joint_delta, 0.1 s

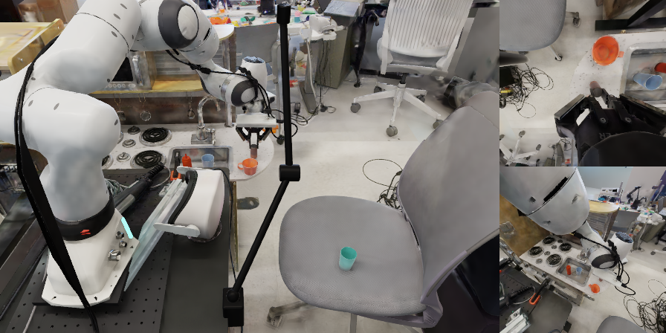R joints -19 64 -14 -84 23 147 -44, 590 -355 57, 1 0 -100, -1 100 0, 25. Camera -522 -345 849, 78 0 -63, 1 -100 0

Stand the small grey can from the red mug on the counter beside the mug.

R500500500500500499500475
